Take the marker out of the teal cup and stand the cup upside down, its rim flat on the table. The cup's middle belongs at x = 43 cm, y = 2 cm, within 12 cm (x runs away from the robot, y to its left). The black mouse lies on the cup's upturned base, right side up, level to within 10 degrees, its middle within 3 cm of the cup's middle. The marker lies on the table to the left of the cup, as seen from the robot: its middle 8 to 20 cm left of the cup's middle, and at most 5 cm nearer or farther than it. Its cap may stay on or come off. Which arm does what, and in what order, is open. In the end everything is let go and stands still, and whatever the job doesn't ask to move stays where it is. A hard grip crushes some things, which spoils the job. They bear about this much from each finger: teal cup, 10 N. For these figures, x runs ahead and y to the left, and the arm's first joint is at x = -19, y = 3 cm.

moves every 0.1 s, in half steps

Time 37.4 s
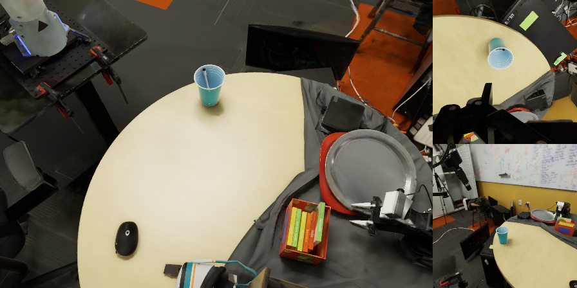C562 R459627447533594490568483572088e323569492

R506508496501500503460
R511516491503502503460
R529540476508504509460
R546560463510508514460
R568584443514512520460
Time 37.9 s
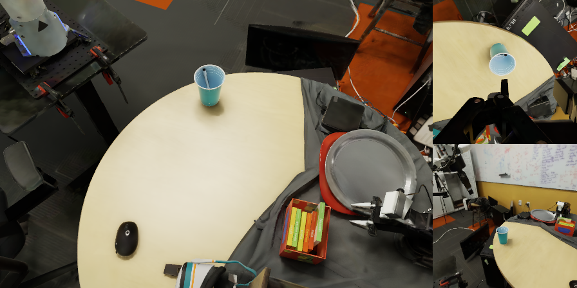C562 R461634445529596493569484570050e329567488

R588602428519514525467
R601614420519516530477
R610622417521516530487
R614628420521516530500
R613628422522514529500
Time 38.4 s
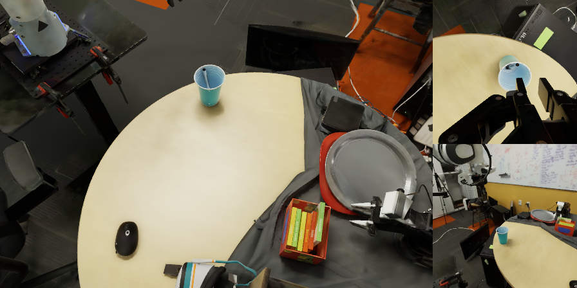C562 R474656433511599504578489562022e357562471

R607630426522514529500
R602632429522514529500
R594634435519514530500
R588636435519514530500
R572636448517514525500
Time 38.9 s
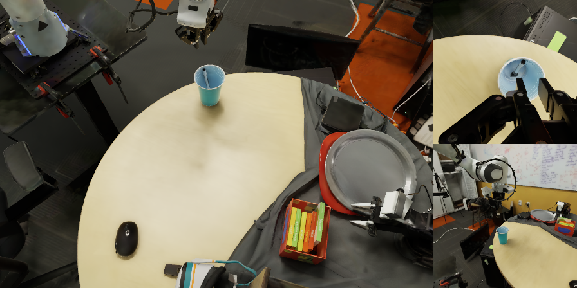C562 R488680423497599515583495556022e384571451

R559634463516512522500
R536614481511510516500
R520590496506506513500
R510558501501504509500
R508532501498502506500
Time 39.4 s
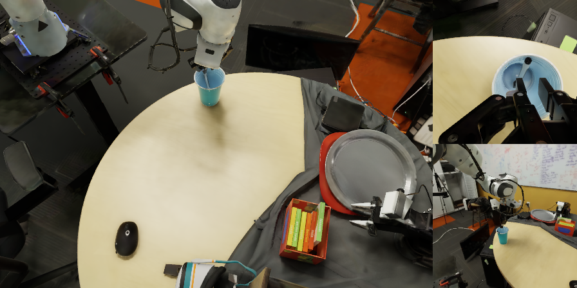C562 R492704421487596524586499551022e399585439

R510510497
R511500491
R510496489
R508496488
R508496488
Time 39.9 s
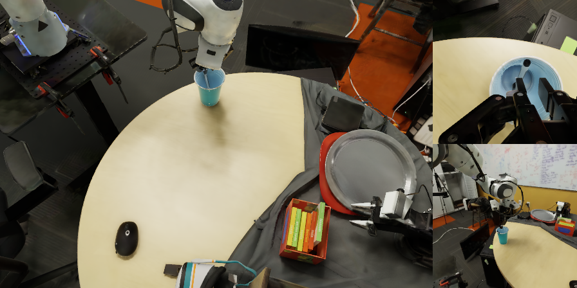C562 R493705422487596524586499551022e400585439

R508496488
R507498492
R504500495
hold
hold
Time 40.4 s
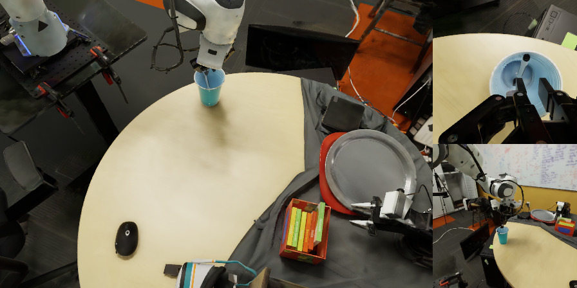C562 R494705420487597522586500550022e401586439

hold
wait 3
R494516506500512500500
R485534512500524500500
R483550518500522500500
R482556521503516499500
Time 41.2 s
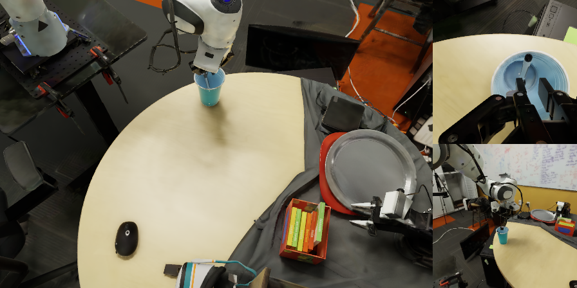C562 R493709421488597522590502544022e401586439

R486550523503508497500
R492534518503506497500
R492524516503504497500
R493520515
R493518515
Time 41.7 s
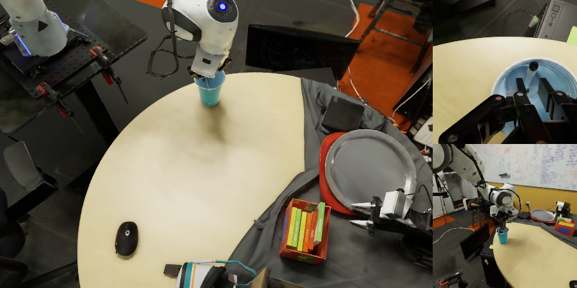C562 R492716422488597523591502542022e403588438

R493520515
R493520515
R493520515
R493520515
R494514513
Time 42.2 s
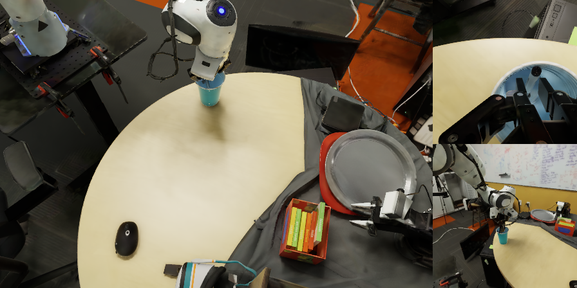C562 R491719423488597523591501542022e404589438

R494508511
R494502511
R495500509
R495498509
R494496506
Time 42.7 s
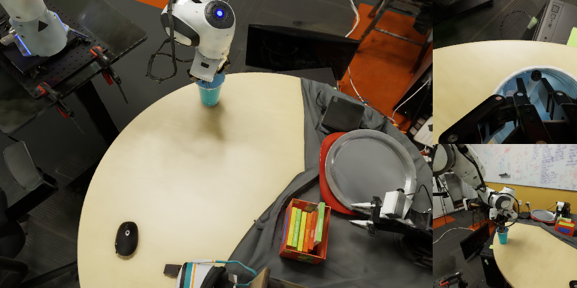C562 R491721424489596524591500541022e404589438

R494494504
R495492503
R496492501
R496492499
R498496499
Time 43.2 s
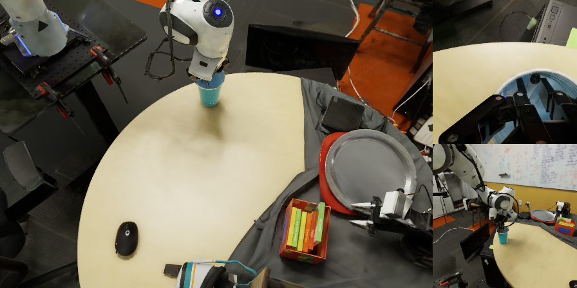C562 R491720425490597524591500540022e403589438

hold
hold
hold
hold
hold
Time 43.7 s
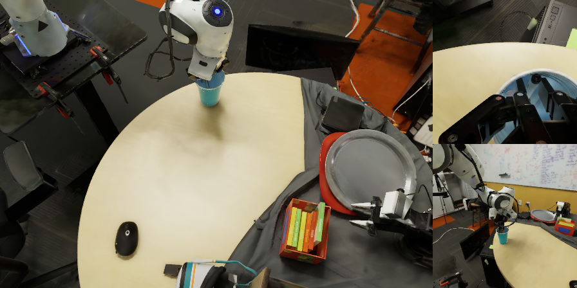C562 R491720425489597524591500541022e403588439

R502502501500500500478
R502502501500500500478
R502502501500500500481
R503502499500500500490
R501502498500500500490
R501502498500500500490
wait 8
R502488501
R502476501
R502440501
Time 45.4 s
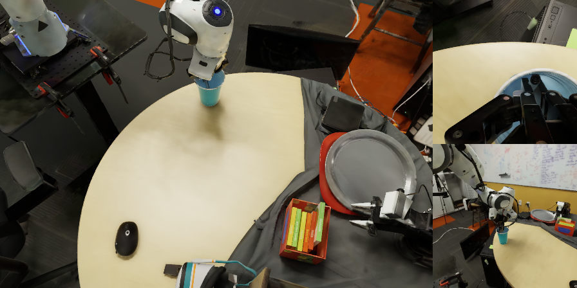C562 R491719424490597524591500541009e402588439

R502402501
R499356502
R494324504
R497324490506490494490
R498336476514480484490
